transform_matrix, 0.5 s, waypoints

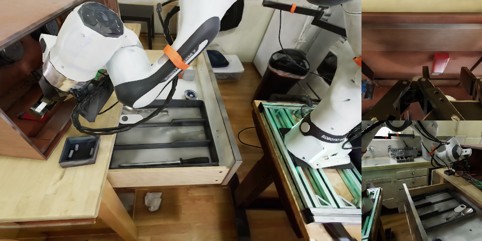R 857 41 54, 69 -7 -72, 11 99 0, 48. Camera 494 381 414, -3 -67 -74, -100 -2 6
matrix: -0.715 0.106 0.691 0.857 0.078 0.994 -0.071 0.041 -0.695 0.003 -0.719 0.054; gripper: 0.048

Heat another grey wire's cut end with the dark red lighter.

matrix: -0.717 0.103 0.689 0.870 0.074 0.995 -0.072 0.040 -0.693 -0.001 -0.721 0.045
